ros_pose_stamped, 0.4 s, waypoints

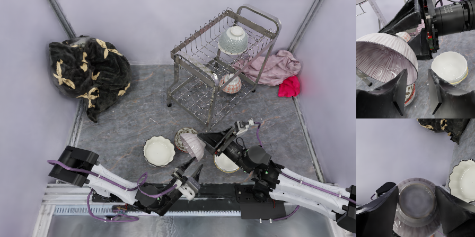R 149 -52 262, 68 72 10, 18 -3 -98, 57. L 58 -31 244, 71 -69 15, -63 -71 -32, 31. Camera -170 9 954, 50 3 -87, 1 -100 -3
right_pose: {position: {x: 0.1495, y: -0.0524, z: 0.2616}, orientation: {x: -0.640, y: 0.197, z: -0.327, w: 0.667}}
right_gripper: {position: 0.0566}
left_pose: {position: {x: 0.0582, y: -0.0310, z: 0.2436}, orientation: {x: 0.556, y: -0.343, z: 0.739, w: 0.165}}
left_gripper: {position: 0.0309}

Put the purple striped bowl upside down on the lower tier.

right_pose: {position: {x: 0.1569, y: -0.0600, z: 0.2633}, orientation: {x: -0.638, y: 0.195, z: -0.327, w: 0.669}}
right_gripper: {position: 0.0162}
left_pose: {position: {x: 0.0322, y: -0.0045, z: 0.2320}, orientation: {x: 0.559, y: -0.351, z: 0.735, w: 0.157}}
left_gripper: {position: 0.0318}
